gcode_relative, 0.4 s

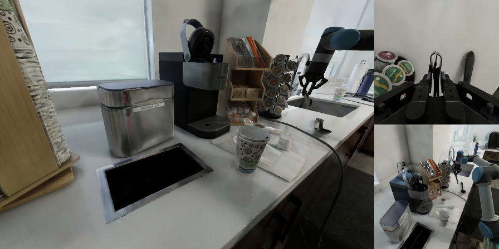R 572 -543 157, 7 0 -100, -89 -44 -6, 15. Camera 279 493 305, 74 -54 -40, -58 -81 3

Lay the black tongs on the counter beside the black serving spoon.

G91 G1 X0.8 Y-4.7 Z-42.4 A1.1 B2.3 C-1.8 S0.0
